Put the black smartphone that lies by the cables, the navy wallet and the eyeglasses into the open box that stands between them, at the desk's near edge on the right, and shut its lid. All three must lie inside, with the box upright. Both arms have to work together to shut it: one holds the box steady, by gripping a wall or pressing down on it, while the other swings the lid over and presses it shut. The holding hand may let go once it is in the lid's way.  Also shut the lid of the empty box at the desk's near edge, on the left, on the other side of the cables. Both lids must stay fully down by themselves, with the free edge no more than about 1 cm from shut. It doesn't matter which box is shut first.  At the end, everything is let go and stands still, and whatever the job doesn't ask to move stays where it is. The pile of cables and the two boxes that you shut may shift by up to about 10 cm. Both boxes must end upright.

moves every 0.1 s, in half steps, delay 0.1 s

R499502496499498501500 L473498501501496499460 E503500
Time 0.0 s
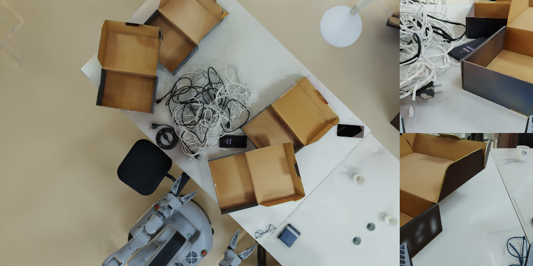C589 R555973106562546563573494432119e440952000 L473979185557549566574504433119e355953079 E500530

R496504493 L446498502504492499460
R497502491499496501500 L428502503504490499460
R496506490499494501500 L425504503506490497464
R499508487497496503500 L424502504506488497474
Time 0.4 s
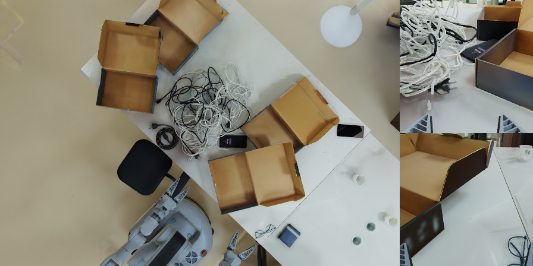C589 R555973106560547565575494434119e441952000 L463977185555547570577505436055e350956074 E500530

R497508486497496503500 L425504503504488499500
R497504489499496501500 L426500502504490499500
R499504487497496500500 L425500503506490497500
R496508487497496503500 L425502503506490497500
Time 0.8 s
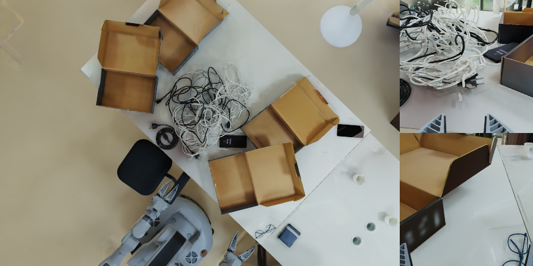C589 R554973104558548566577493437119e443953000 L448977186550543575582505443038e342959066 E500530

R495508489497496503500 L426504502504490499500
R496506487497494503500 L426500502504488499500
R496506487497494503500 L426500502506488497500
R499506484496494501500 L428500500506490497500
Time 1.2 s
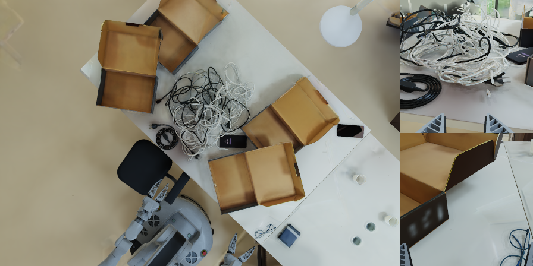C589 R553974102555550567580493440119e445953000 L434976187545539580586506449038e334961059 E500530

R497508486496494501500 L425502500504490499500
R496508484497494503500 L428500500506490497500
R495508486497494503500 L428500500506490497500
R497508483496496501500 L429502499503490497500
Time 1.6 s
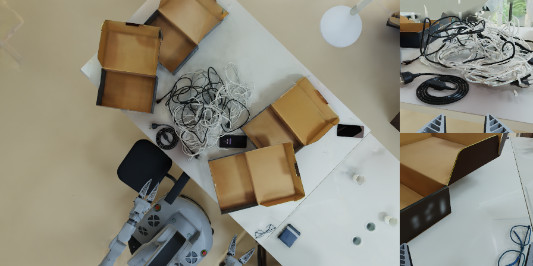C589 R552975100551552568582493444119e448953000 L419975188540535585589506456038e327961051 E500530

R496506484497494503500 L429500499504490496500
R495506486497494503500 L429500499506490497500
R497508483496494501500 L428502500504490499500
R496508484497494503500 L428500500503490497500
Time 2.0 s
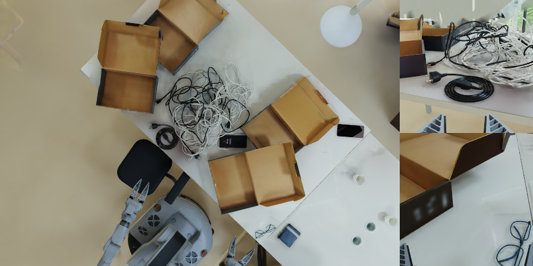C589 R552976097548554569585492448119e450953000 L404974189534531589592506462038e322961043 E500530

R496508484497494503500 L429498499504490496500
R496506484497494503500 L431498497504490496500
R496506484496494501500 L431500497503490497500e468488475
R496506484496494501500 L429498499501490499500e466488480
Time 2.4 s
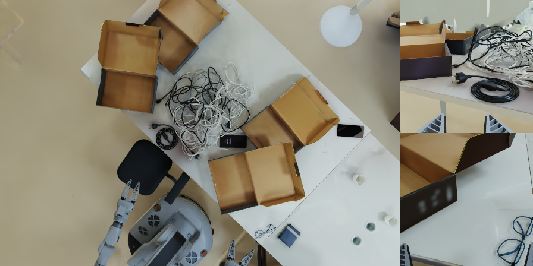C589 R551977095544556570587492452119e453952000 L390974189528527592595505470038e317959037 E500530

R495508486497494503500 L428496500501490499500
R495508486497494503500 L429494499501490499500
R496508484496494501500 L429496499501490499500
R496508484496496501500 L429496499501490499500
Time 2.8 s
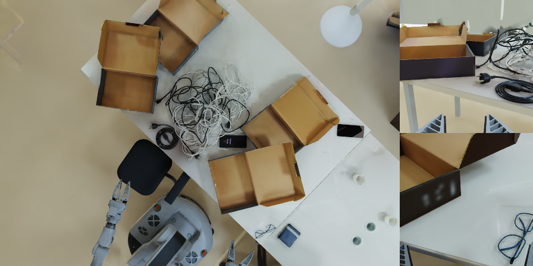C589 R550977093540558571589492456119e456952000 L375973190521526594597505477038e312957032 E500530

R495510486497494503500 L431498497500492497500e468484481
R493510487497494503500 L432496496500492497500e465484484
R496508484496494501500 L428494497500490500500
R493508487497494503500 L431494497500492500500
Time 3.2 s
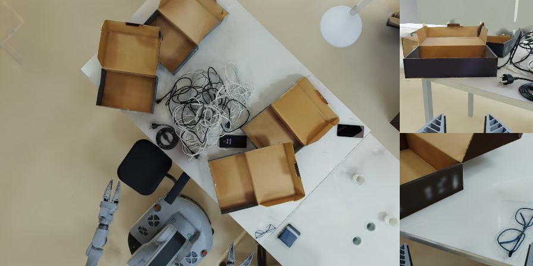C589 R549978090537560571591492460119e458951000 L360972190515526595599503483038e307955028 E500530

R493510487497494503500 L429496496499492499500
R495510486497494503500 L431496495496492499500
R496508487496494501500 L434496495496492499500e473484490
R496508487496494501500 L434498495497492500500e470482490
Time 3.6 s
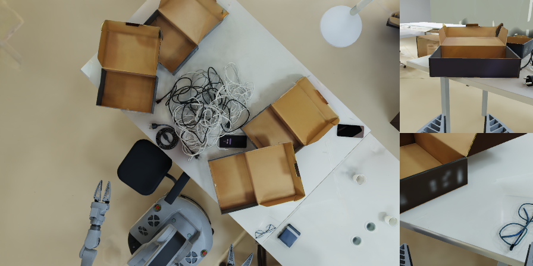C589 R548979087533562571593493464119e461950000 L346971189510527596599502489038e304952025 E500530

R492508489497492503500e519490476 L429496496496492501500
R493506490497492503500e519490476 L429494496494492500500
R499506487497494500500 L434496495494492500500
R496504490497494500500 L435496493494492500500
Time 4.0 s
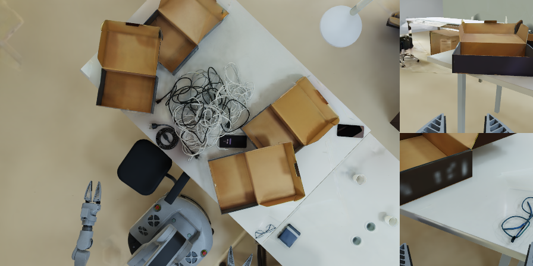C589 R547981085529564571595493468119e464948000 L331969189504530595600502496038e300950023 E500530

R493508490496492501500 L435496493494492500500
R492510489496492501500 L434496495494492500500e476484495
R496504490497494503500 L434498495494492500500e475484497
R493504490497494503500 L431496495493492501500
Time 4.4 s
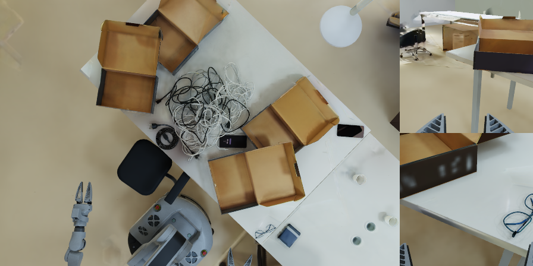C589 R546982082525566571596493473119e466946000 L316968188498533594600501502038e297948021 E500530

R495504489499494501500 L432496493493492501500
R494504491497492500500 L434494495494492500500
R495508489496492501500 L435494496494494500500
R495506489497494503500 L435494496494494500500
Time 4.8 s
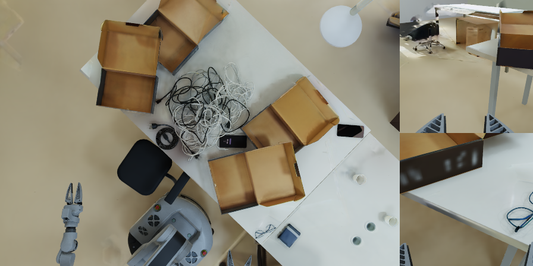C589 R545982080521567571597494477119e468945000 L301967187492537592600502508038e294945021 E500530

R496504490497494503500 L435496496494492500500
R493504490496494501500 L435498496493492498500
R496502490497494500500 L434496498493492498500
R494502491499494501500 L434496498494492500500
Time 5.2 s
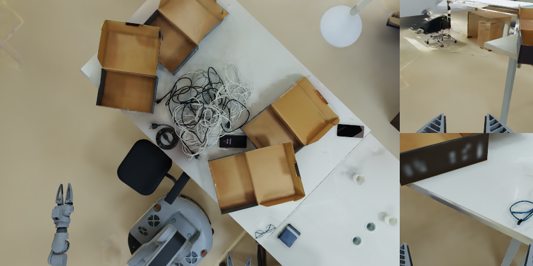C589 R544983077517569570598494481119e470943000 L287966186487541590599502514038e291944022 E500530

R494506491499494501500 L435496496494492500500
R494506494499494501500 L434496498494492500500
R494504494497494503500 L434496498494492500500
R496504493497494503500 L434496498494492500500
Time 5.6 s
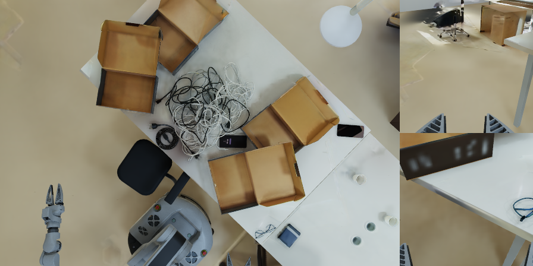C589 R543984075514570570599495485119e471942000 L273965185481545588598503520038e288942024 E500530

R496500493 L434496498493492498500
R496500496 L463498499
R494502497499496501500 L469496499
R496502496 L462496498497496500500
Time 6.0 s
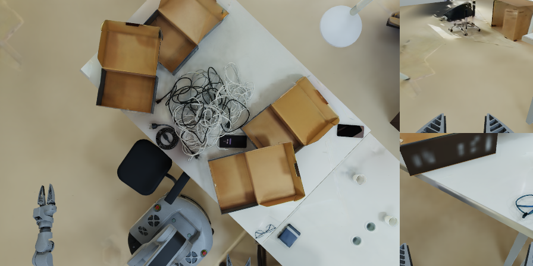C589 R543984074512571569599496487119e473941000 L262965185477548585597503524038e285940027 E500530

R499502496 L456496498497494500500e491494511
R496502499 L477498500
R496504499499496501500 L483500500499498499500
R496502499e507492493 L480500500
